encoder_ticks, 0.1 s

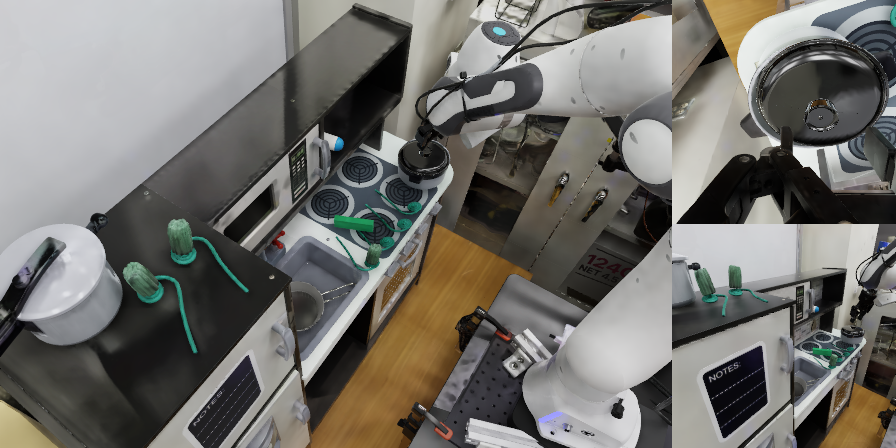R joints -26 3 -10 -134 10 152 -25, 474 -329 129, 26 -10 -96, 35 94 0, 56. Camera 215 506 964, 31 -50 -81, -85 -53 0
1756,2078,1935,519,2164,3777,1765,56

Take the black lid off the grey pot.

1757,2080,1935,522,2161,3774,1769,56
